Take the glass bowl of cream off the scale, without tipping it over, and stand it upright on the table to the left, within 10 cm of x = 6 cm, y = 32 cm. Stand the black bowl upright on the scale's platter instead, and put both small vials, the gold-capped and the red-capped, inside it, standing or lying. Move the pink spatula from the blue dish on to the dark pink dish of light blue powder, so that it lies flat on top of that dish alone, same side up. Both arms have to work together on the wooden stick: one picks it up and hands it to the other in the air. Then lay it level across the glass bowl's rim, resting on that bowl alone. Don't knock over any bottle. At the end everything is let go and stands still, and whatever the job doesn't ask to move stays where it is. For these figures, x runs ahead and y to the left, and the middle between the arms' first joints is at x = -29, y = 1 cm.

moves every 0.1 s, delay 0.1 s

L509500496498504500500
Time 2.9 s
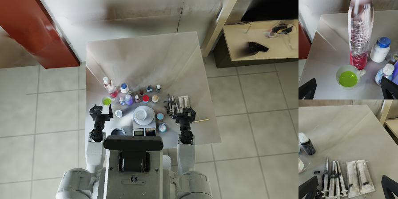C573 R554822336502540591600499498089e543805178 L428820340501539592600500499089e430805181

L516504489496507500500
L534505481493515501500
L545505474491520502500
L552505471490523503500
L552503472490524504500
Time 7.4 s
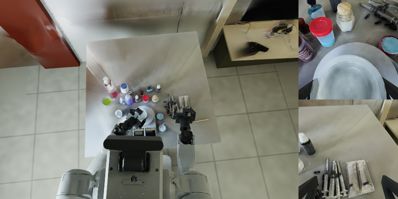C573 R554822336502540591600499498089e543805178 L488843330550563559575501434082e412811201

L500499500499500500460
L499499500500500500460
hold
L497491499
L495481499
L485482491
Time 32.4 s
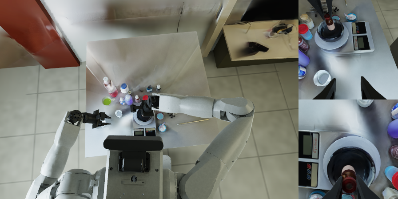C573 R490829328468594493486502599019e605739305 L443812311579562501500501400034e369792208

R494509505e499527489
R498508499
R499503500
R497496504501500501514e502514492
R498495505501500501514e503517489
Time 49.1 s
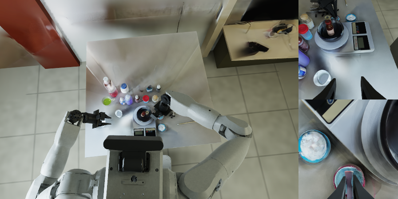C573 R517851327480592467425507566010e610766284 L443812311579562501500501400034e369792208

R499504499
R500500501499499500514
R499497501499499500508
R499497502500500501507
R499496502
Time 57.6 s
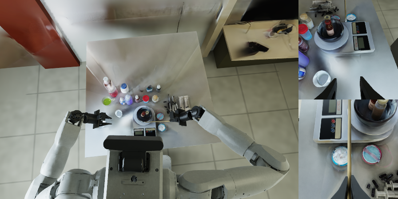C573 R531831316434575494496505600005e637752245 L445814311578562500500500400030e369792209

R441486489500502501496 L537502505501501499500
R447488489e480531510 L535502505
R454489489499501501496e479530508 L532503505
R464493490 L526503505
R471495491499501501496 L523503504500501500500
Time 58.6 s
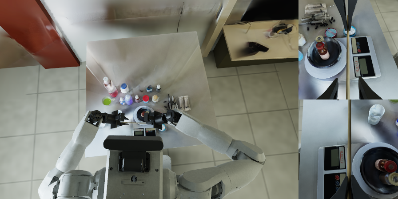C573 R496825311433574498502505600005e623771253 L469818311579562498497501400028e379800216

R497498499 L504500502
L503500502
hold
R502500499
R502500499
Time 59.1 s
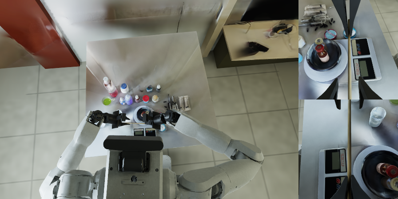C573 R494824310432574497502505600005e622773254 L471818312579562499498501400028e380801217

R502500499
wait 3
L506506498
L511511496
L515514496
L516513498
L512510499
L509505500
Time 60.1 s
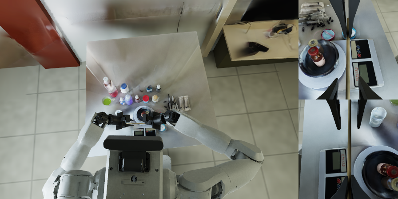C573 R494824310432574497501505600005e622773254 L476824310578562499498500400028e383803216

L506502501
L504502502
L502501501501501499472
L501501500501501499472
L500500500500500500486
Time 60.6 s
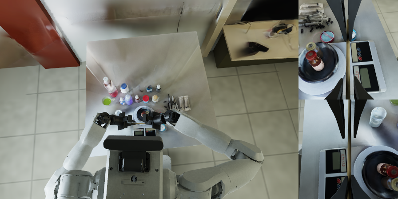C573 R494824310432574497501505600005e622773254 L479825311579562499498501400010e385804217

hold
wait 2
R500500500500501500526
R500500500500501500526
R500500499500500500520
hold
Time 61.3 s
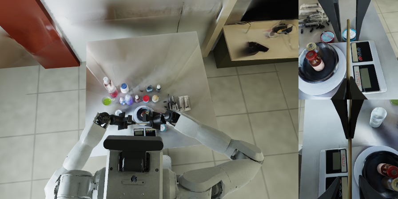C573 R494824310432574497501505600027e623772254 L479825311579562499498501400005e384803216

R508492503 L488503499
R517485505 L477506499
R529480504 L458511499
R538478505 L443517499
R539484500 L434520499
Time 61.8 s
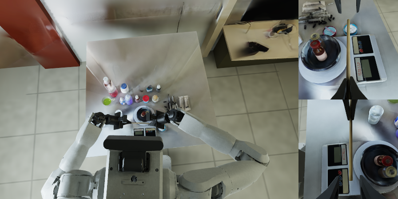C573 R501819311433574497502506600028e627767252 L469826312580561500498502400005e380801214

R537491498 L432520499
R531495498 L433519499
R527495498 L434519499
R520496498 L441517499
R515497498 L447515499e480483499
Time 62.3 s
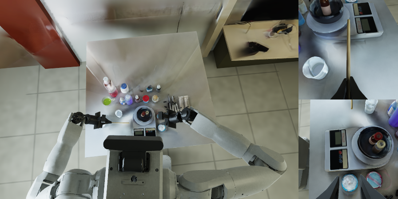C573 R517814311433575498502505600028e636753245 L437834314579561499498502400005e369792209

R509498498 L458512499e484486501
R506499498 L463510500
R503500498 L472507501
L480505500
L487503499
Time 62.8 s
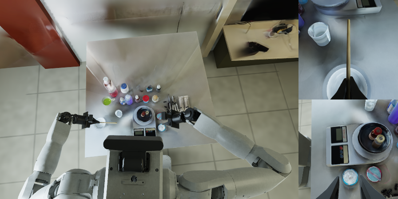C573 R521813310433575498502505600028e638750243 L419839315579562499498501400005e362787209

L490503499
L492501500
L493501500
L496500500
L498500499
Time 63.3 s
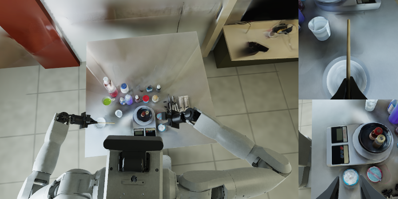C573 R521813310433574497502505600028e638750243 L416840315579562499498501400005e362786209

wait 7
L503505503
L507510505
L505512506
L505511505
L502509503
L501508502
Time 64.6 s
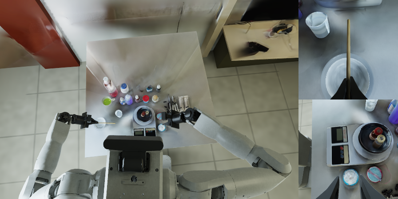C573 R521813310433574497502505600028e638750243 L416844315579562498497501400005e363788211

L501506502
L501505502
L502502502501500500520
L502501501501500500520
L502501501500500500516
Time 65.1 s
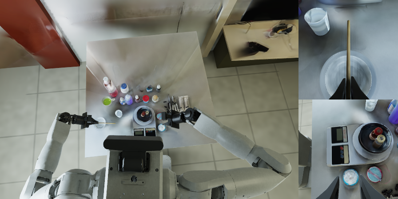C573 R521813310433574497502505600028e638750243 L416846316579562499497501400015e364788211

hold
hold
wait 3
L497492499
L494483498
L490475497
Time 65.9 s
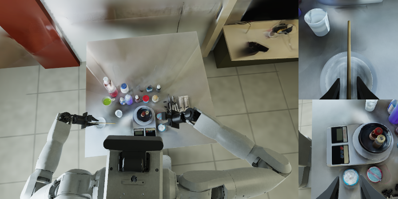C573 R521813310433574497502505600028e638750243 L416846316579562499498501400023e363788211

L486469498
L486473499
L487477498
L490484497e484484500
L492488497e485484501
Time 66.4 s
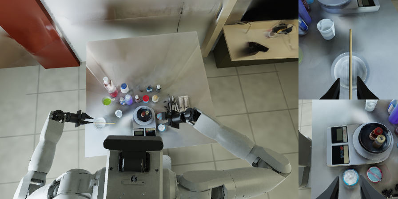C573 R521813310433574497502505600028e638750243 L410833316579561499498501400023e359783210

L492491499
L496494499
L500497499
L500499498
hold
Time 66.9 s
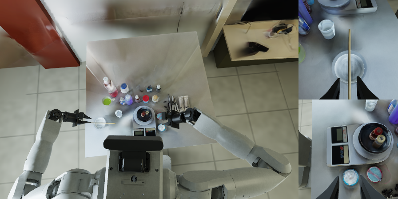C573 R521813310433574497502505600028e638750243 L408830316578562499498501400023e355779210

hold
hold
hold
hold
hold
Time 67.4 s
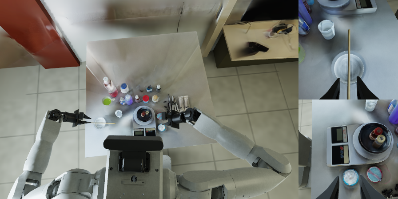C573 R521813310433574497502505600028e638750243 L408830316579562499498501400023e355779210

hold
hold
hold
hold
hold
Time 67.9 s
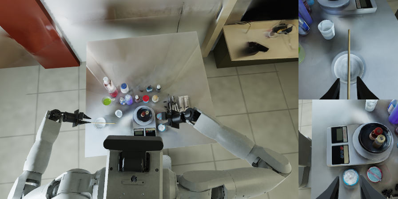C573 R521813310433574497502505600028e638750243 L408830316579562499498501400023e355779210

done
